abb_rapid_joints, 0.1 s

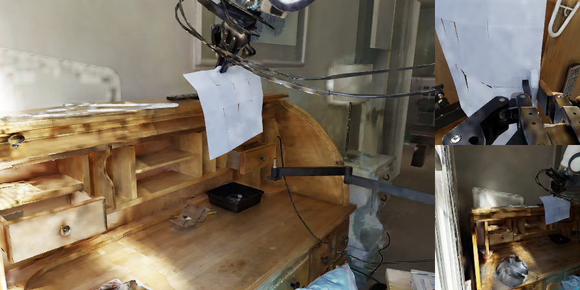R joints -11 -19 2 -115 -19 128 106, 574 -143 531, 47 -33 -82, 82 -19 54, 9. Camera 273 700 531, 34 -91 -22, -94 -35 0
MoveAbsJ [-10.8,-19.0,1.7,-114.7,-18.8,128.0,106.4], vmax, fine, tool0;
g_MoveTo 8.9;

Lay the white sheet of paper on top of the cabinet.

MoveAbsJ [-12.4,-20.4,2.5,-112.4,-19.8,125.0,111.8], vmax, fine, tool0;
g_MoveTo 0.4;
